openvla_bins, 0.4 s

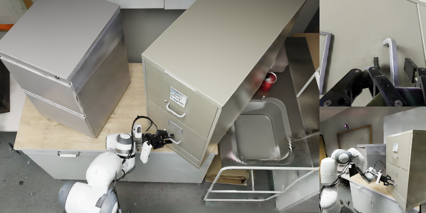R 61 172 1646, 94 -3 33, -22 69 69, 45. Camera 1752, 0 -47 -88

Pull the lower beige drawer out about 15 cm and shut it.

128 129 127 127 127 128 3
